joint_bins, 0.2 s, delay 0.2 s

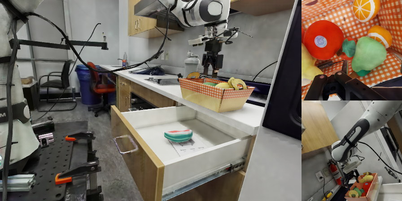R joints 9 42 -4 -69 4 114 21, 760 94 318, 6 3 -100, 26 96 4, 85. Camera 220 -471 388, 37 89 -27, 93 -37 5

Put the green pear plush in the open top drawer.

128 133 128 127 128 134 128 242
